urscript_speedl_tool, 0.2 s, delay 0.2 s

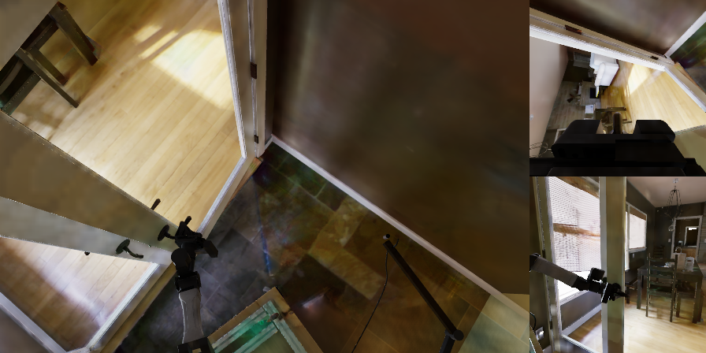R -307 1483 211, 4 34 94, 21 91 -34, 13. Camera 1663, 1 96 26, 100 -1 0

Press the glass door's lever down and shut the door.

speedl(in_tool([-0.061, -0.041, 0.023, 0.20, 0.14, -0.12]), a=5)
rq_move(255)
